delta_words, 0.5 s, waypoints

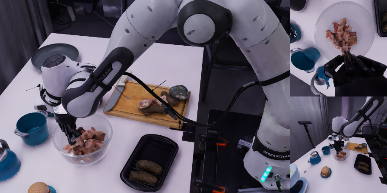R -263 863 745, 0 100 -2, 68 -1 -73, 10. Camera 970, 0 66 75, 100 0 0

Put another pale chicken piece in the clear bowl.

R left 6 down 30 away 1 tipaway 1 cw 1 open 15
